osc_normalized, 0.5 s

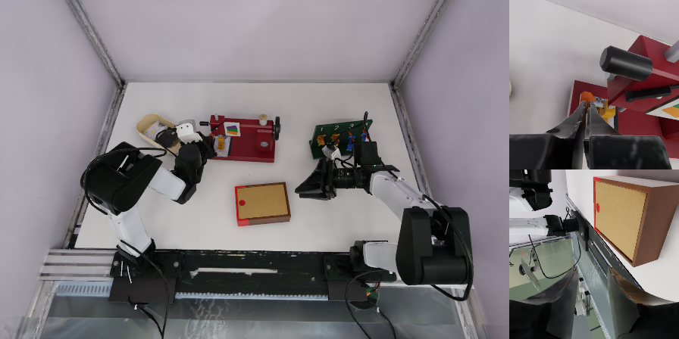R 192 -144 136, 15 91 -38, 4 -39 -92, 30. L 401 157 92, 99 -5 -14, 0 -94 33, 0. Camera -147 -22 874, 48 2 -88, 2 -100 -1

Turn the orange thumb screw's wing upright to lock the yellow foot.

[0.000, 0.000, 0.000, 0.000, 0.000, 0.000, 0.26, 0.001, 0.000, -0.052, -0.015, -0.038, -0.019, 0.99]
